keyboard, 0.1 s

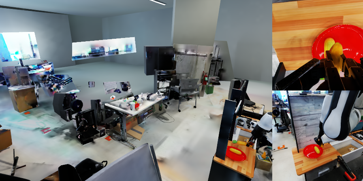R 974 861 1023, -20 96 17, -70 -2 -72, 17. Camera 992, 0 33 94, 100 0 0

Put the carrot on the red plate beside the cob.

> a16 f15 s7 q1 x16
